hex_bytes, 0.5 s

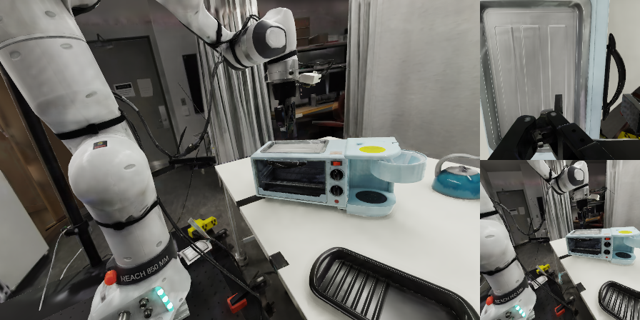R 137 154 650, 0 100 0, -49 0 -87, 63. Camera 426, -5 32 95, 99 16 0

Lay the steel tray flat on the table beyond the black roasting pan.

7FE7EE9647F080B802AC7
